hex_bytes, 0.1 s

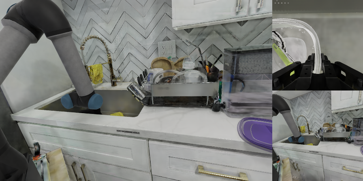R -295 488 744, 11 99 -5, -94 12 32, 13. Camera 321, -4 33 94, 99 12 0

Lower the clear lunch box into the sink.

800801810800800800FFF
